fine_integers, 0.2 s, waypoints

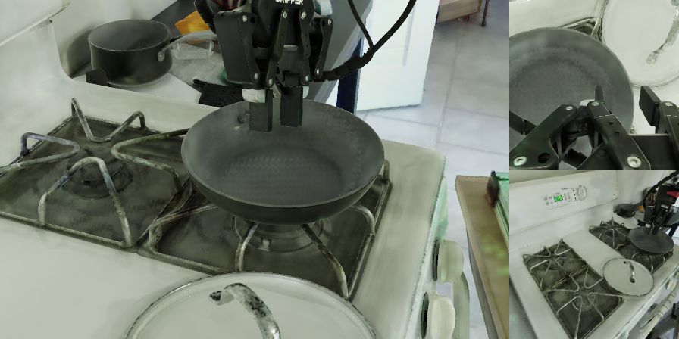R 372 13 149, -4 37 -93, 56 78 28, 40. Camera 339 510 434, 9 -82 -57, -99 -11 0
37203,1263,14919,-8576,-28226,-5202,3999

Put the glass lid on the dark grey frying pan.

37703,5362,14226,-10252,-26809,-4455,4030
